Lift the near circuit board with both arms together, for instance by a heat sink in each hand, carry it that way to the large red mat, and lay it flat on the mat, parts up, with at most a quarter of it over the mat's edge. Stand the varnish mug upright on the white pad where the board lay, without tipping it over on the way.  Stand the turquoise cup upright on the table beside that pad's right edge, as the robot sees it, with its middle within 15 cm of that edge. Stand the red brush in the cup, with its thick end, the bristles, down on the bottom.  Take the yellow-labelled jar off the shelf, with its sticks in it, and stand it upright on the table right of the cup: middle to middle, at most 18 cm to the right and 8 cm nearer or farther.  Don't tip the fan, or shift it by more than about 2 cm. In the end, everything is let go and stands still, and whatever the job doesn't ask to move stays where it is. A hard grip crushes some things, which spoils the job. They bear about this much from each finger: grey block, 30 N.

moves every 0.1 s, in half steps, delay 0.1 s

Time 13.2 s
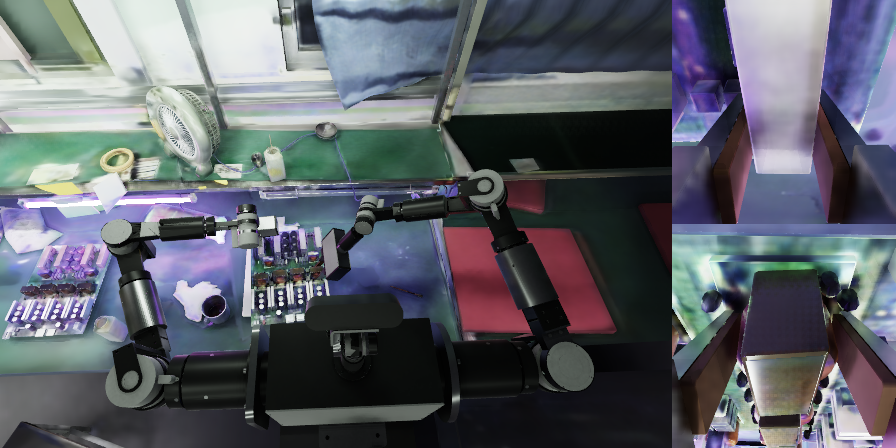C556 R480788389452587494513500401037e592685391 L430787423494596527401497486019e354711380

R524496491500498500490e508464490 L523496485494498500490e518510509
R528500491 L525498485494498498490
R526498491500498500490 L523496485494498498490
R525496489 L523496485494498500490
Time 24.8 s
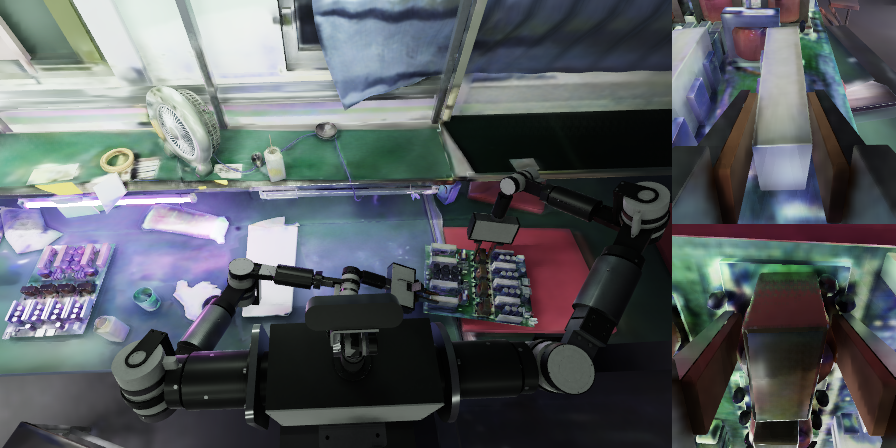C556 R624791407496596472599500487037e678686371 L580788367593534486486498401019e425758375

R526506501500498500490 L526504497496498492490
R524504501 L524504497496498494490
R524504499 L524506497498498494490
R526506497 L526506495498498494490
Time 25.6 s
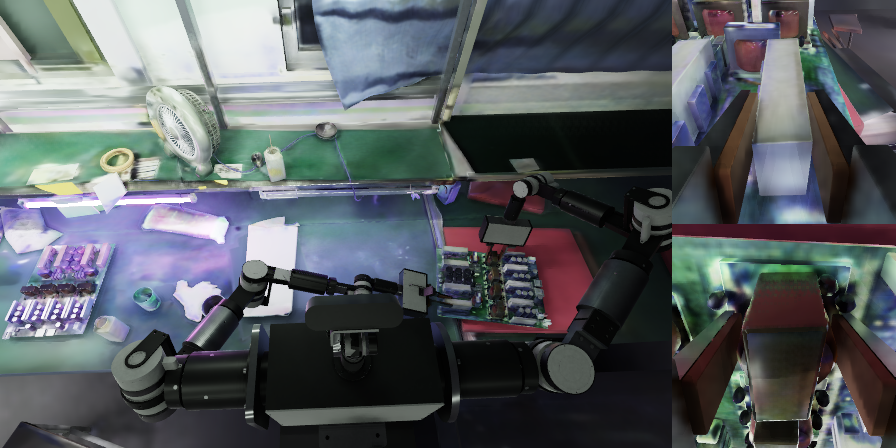C556 R634794406496596472599500488037e683687367 L591790365596525488488498401019e436756372

R528506499 L526508497498500496490
R524506499 L522508497498502496490e511546472
R512510499 L512510499
R504514500 L504518500
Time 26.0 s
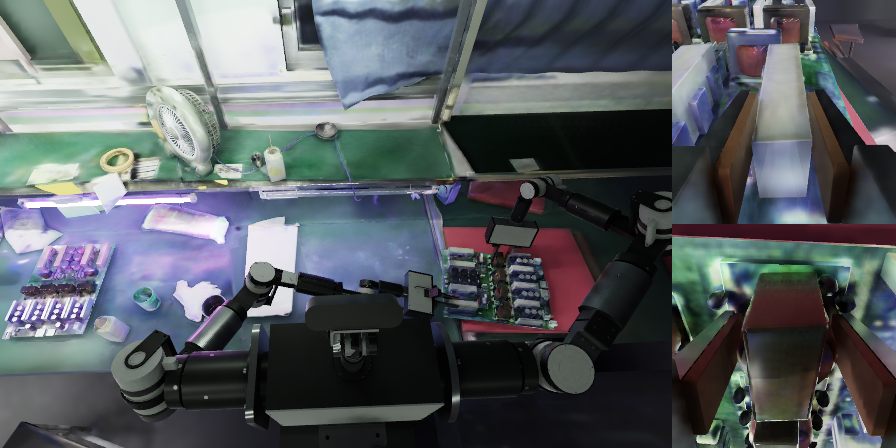C556 R639795406496596472599500488037e686688365 L596791365597521488488498401019e441755370

R502514500 L502514498
R502510500 L500510500
R502506500 L500508500
R502506500 L500506500
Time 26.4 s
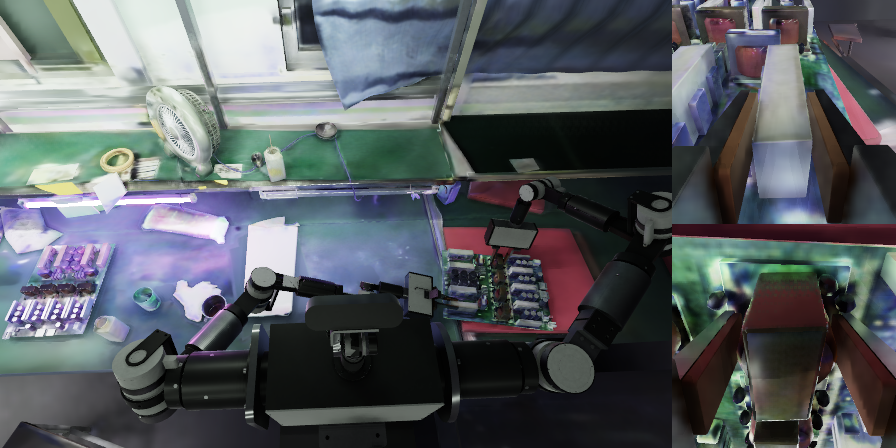C556 R640798406496596472599500488037e686689365 L596794365597521488488498401019e441759368

R500504500500500500514 L500502500498500500518
R500500500500500500512 L500500500498500500518
R502500500500500500508 L500500500500500500509
hold
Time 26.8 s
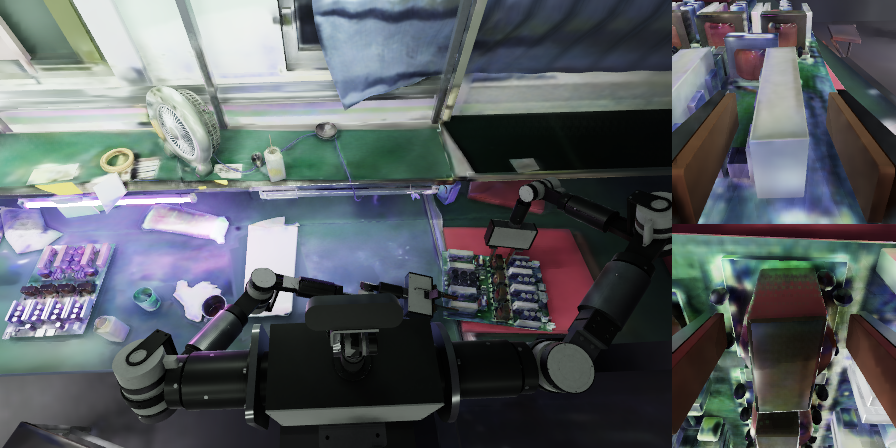C556 R640798406496596472599500488051e686689365 L596794365597520487487498401037e441759368

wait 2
R500488502 L496490500
R500476504 L494478500
R502454510 L490458502
R501434514 L486444501
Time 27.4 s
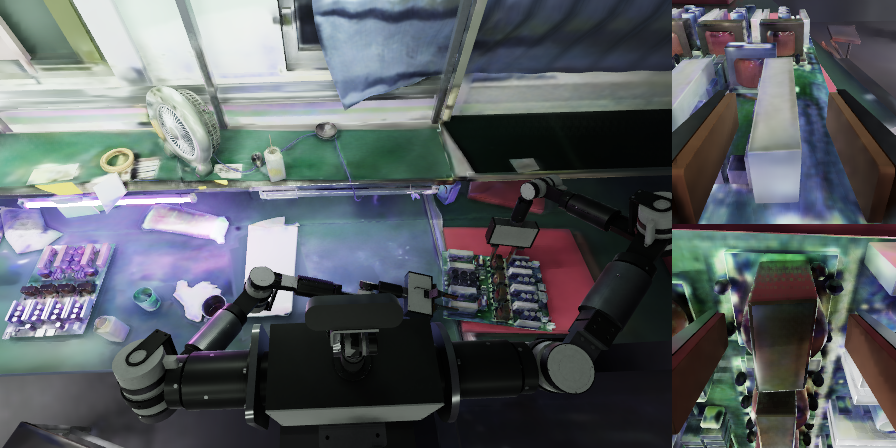C556 R640794406496596471599500488050e686688365 L595791364597521487487497401037e439759369

R500454510502500500475 L492468502
R500480506502500500475 L498492502
R500488502500500500491
R500490502
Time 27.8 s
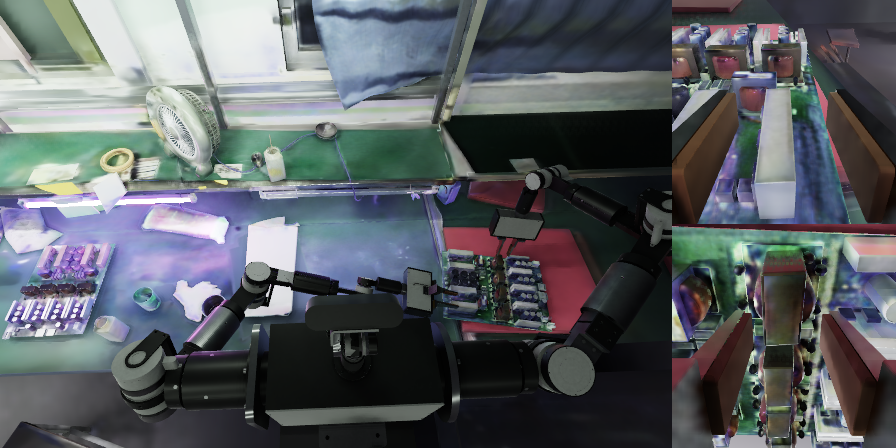C556 R640786408496596472599500488028e685684363 L594785364597520487487498401037e437756371

R500490504
R500490502
R500492502
R500492502
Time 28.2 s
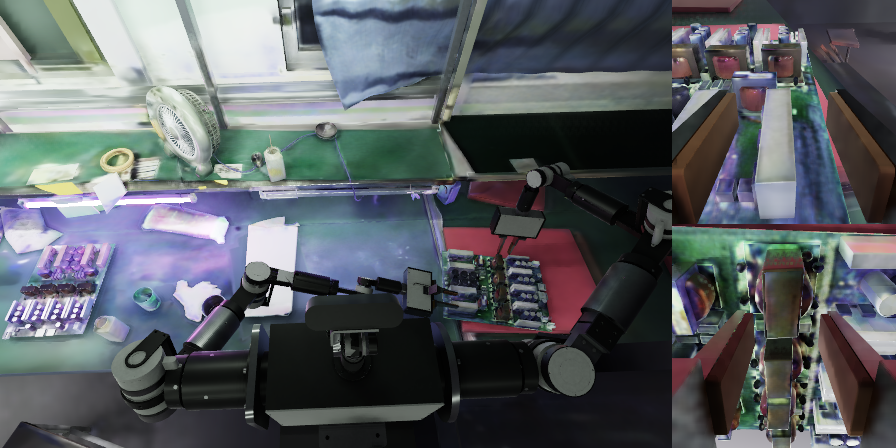C556 R640784408497596472599500488028e685683363 L594785365597520487487498401037e437756371

R500492502
R498494502
R498494502
R500494500
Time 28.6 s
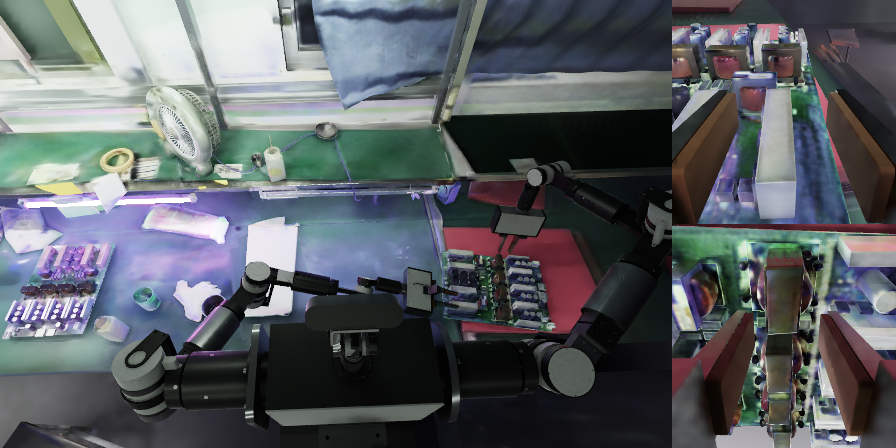C556 R640783408496596472599500488027e685683363 L594785365597520487487498401037e437756371

R500496500
R500496502
R500496502
R500494502
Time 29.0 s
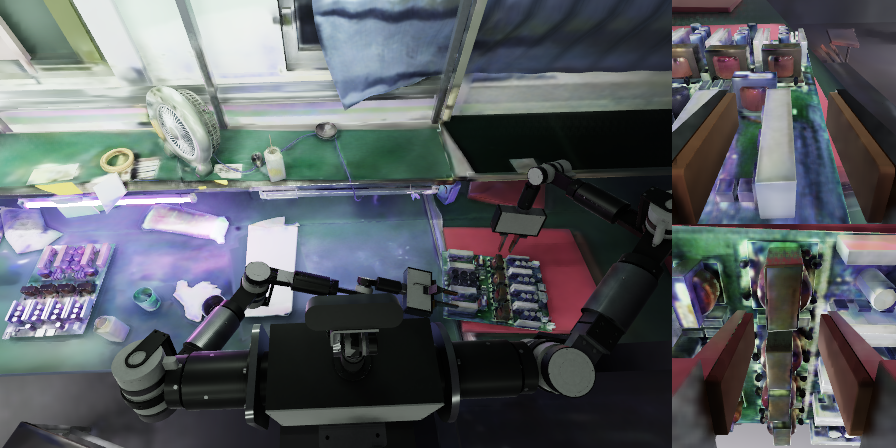C556 R640782409496596472599500488027e685682363 L594785365597520487487498401037e437756371

R500494500
R500496500
R500496502
R500494502
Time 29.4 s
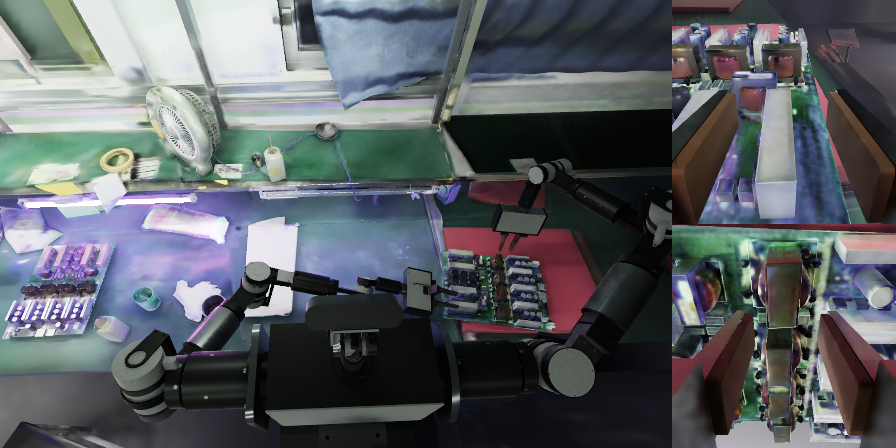C556 R640781409497596472599500488027e685682363 L594785365597520487487498401037e437756371

R500494500
R500498500
hold
hold
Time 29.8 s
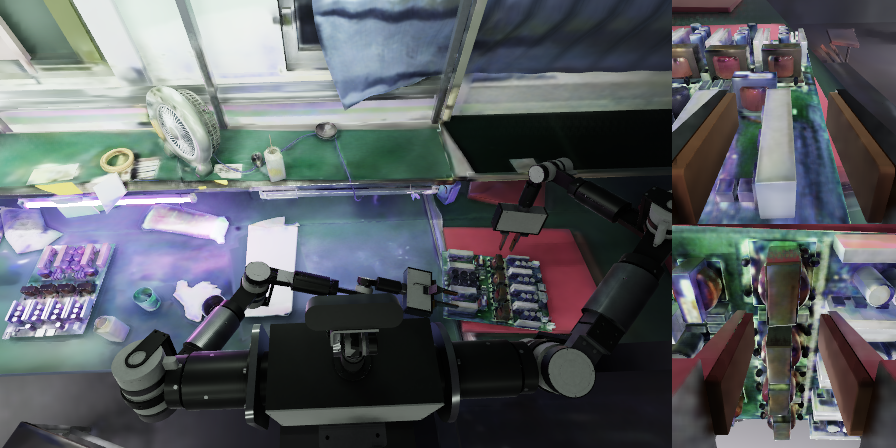C556 R640780409497596472599500488027e685682363 L594785365597520487487498401037e437756372

hold
L496500502e496500502
L484498509508502500500e485492511
L465496518518506499500e469480523
L449496528524512499500e455470532
L430498533530516499500e442458539
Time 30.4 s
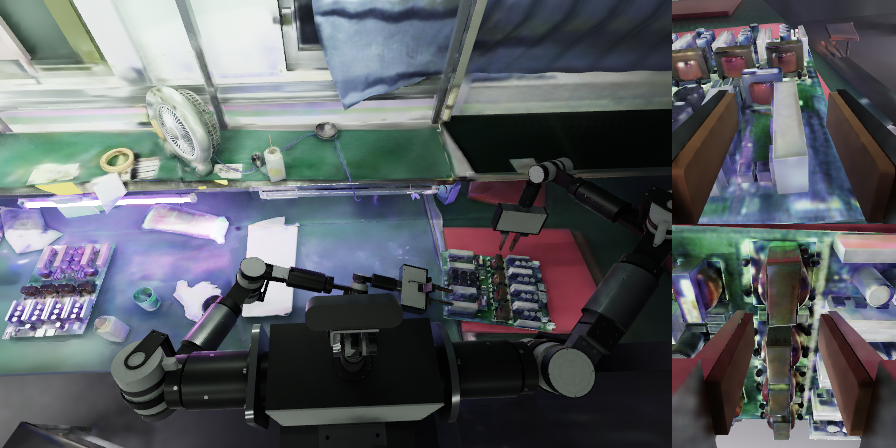C556 R640780409496596472599500488027e685682363 L588784367597521485484506402036e432753375

L410500534534518502500e428444545
L390502535538522506500e416432546
L370504532540526508500e406420542
L351508529538528512500e396410535
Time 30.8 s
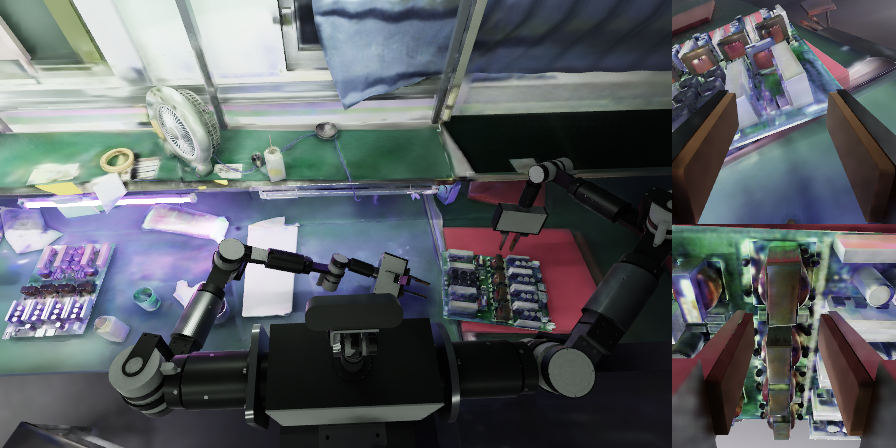C556 R640780409496596472599500488027e685682363 L567784373593528476467532411036e415740384

L331514526537530518500e391400527
L311516524535532522500e385392515
L295516521533532527500e382388501
L281514518531530531500e380388487
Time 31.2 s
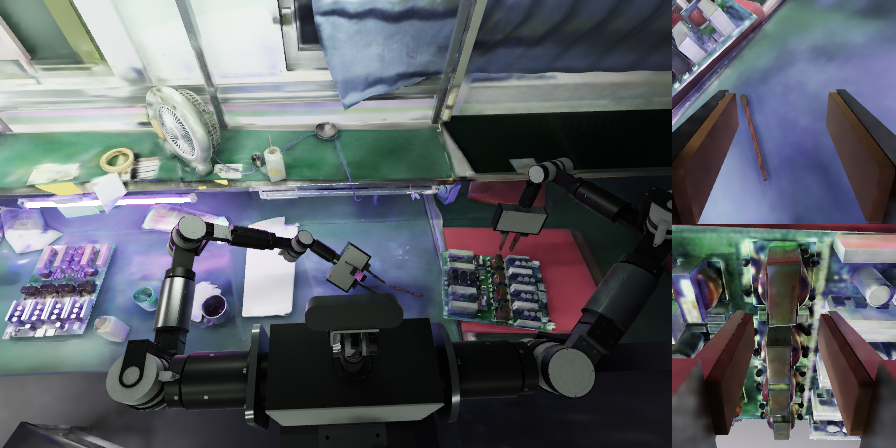C556 R640780409496596472599500488027e685682363 L528788376579549464441546434036e391718389

L273510514527528533500e383390473
L265504510522524537500e384398459
L272498504520520539500e390406447
L276490498516518537500e395416437
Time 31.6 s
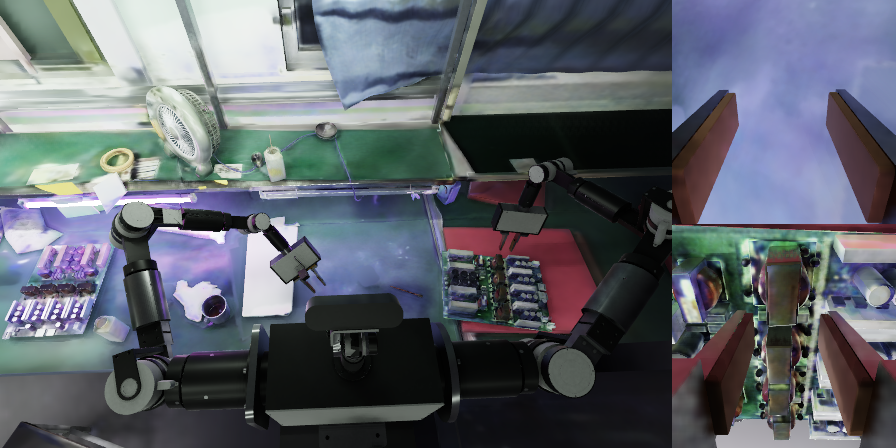C556 R640780409496596472599500488027e685682363 L477790377553575461417537458036e366695382

L290484495514514535500e403426432
L308484489515510533500e413440430
L328480486511508531500e421452430
L353480485509506526500e435464437
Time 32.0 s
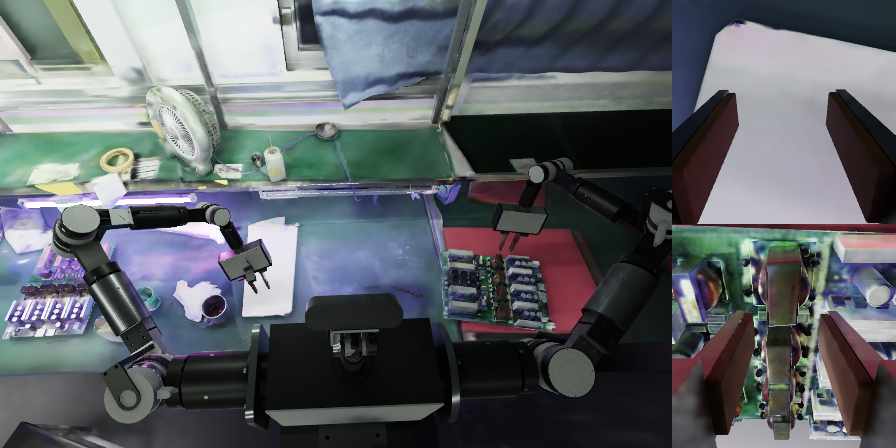C556 R640780409496596472599500488027e685682363 L431788374526590465406516471036e346680368

L380484487509504522500e444474443
L406486488507502518500e456484454
L434490491503502512500e469488467
L464494494502502506500e483494481
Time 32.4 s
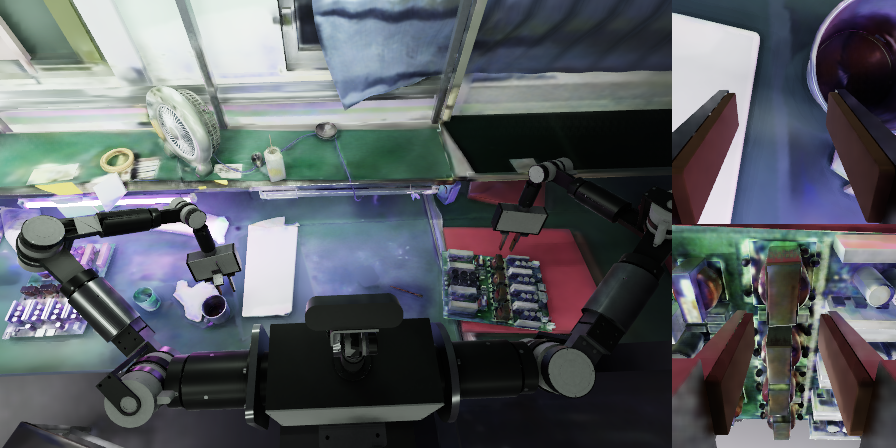C556 R640780409496596472599500488027e685682363 L406785371509595469403501474036e335675357

L488498497e492498492
hold
hold
hold
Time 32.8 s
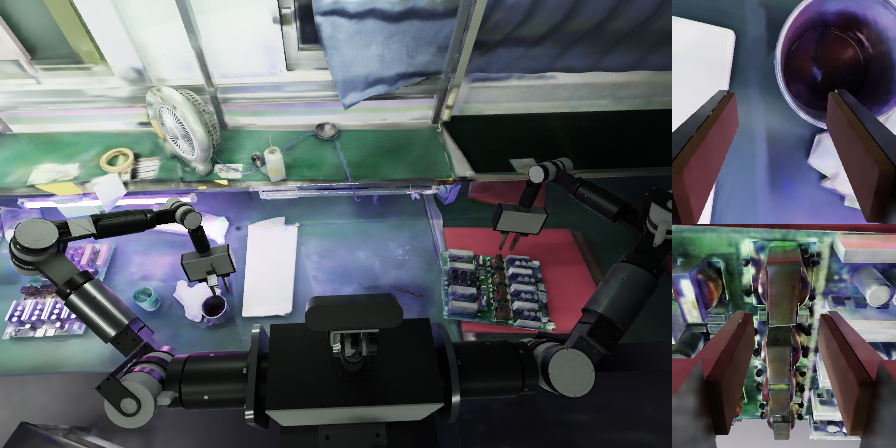C556 R640780409496596472599500488027e685682363 L403784371507595470403500475036e333674355

hold
L502514492e500506504
L507540474e501516512
L507544470e501518512
L503520484e500510506
L500504496
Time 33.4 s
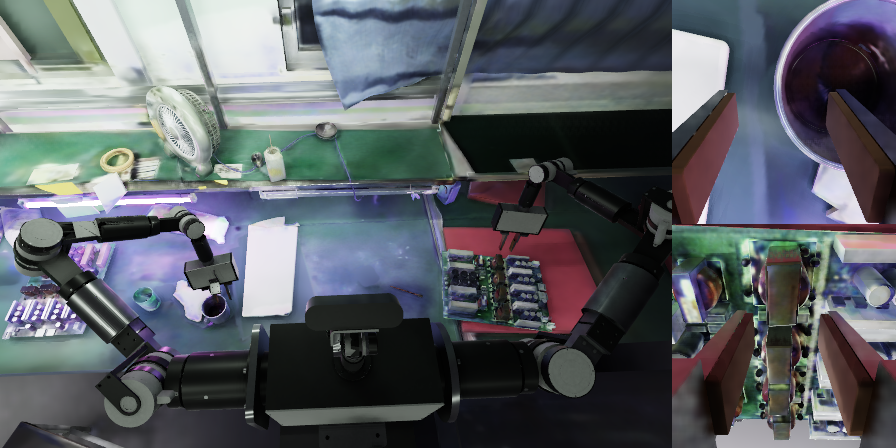C556 R640780409496596472599500488027e685682363 L404790367507595470403500475036e333677357

hold
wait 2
L504510498
L506520496
L502522492
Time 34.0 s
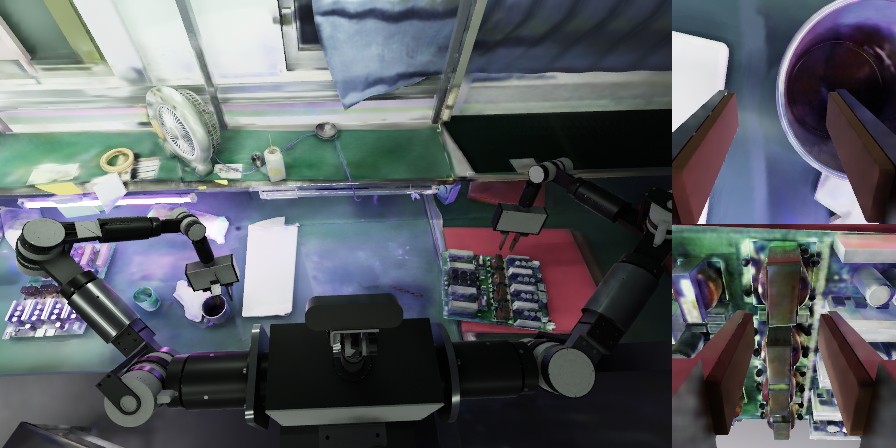C556 R640780409496596472599500488027e685682363 L405792366508595470403500475036e333678358

L500522492
L502524492e492528508
L502524492e490532508
L502518494
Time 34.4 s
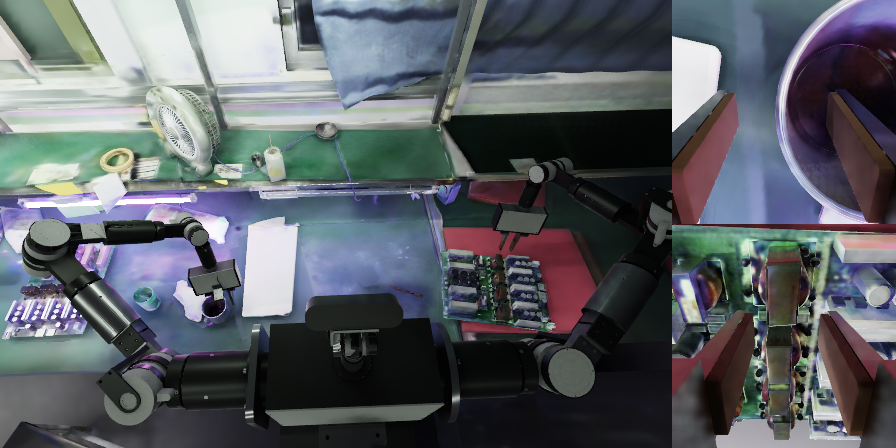C556 R640780409496596472599500488027e685682363 L405798364507595470403500475036e333682360

L500510496
L500504498500500500464
L500502498500500500464
L500502498500500500487
